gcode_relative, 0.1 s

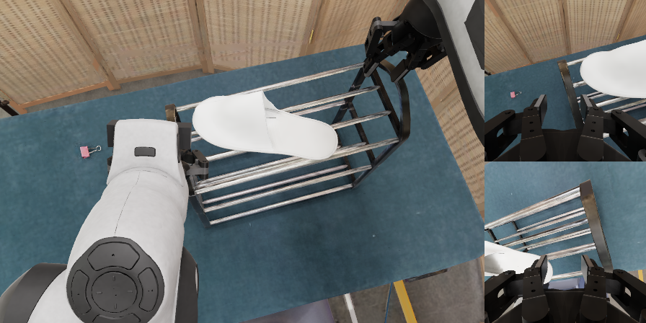R 586 -266 456, -11 24 -97, -19 -96 -22, 42. L 483 107 455, 62 2 -79, -11 -99 -11, 42. Camera 273 10 992, 32 -4 -95, -11 -99 0

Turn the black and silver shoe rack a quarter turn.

T1 G91 G1 X1.0 Y-6.3 Z0.2 A-2.0 B-1.2 C3.1 S42.2
T2 G91 G1 X1.9 Y-2.7 Z-2.3 A-1.1 B-1.1 C2.2 S42.3
